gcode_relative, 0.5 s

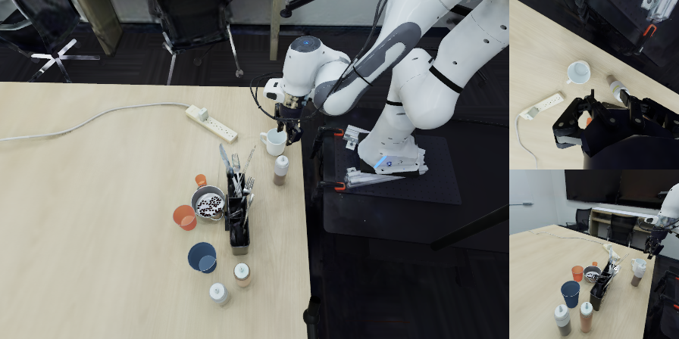R 356 57 194, 5 8 -100, -53 85 4, 61. Camera 390 642 982, 6 -49 -87, -99 -12 0

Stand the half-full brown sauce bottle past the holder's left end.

G91 G1 X0.9 Y56.5 Z2.4 A-2.6 B3.2 C-14.8 S77.9
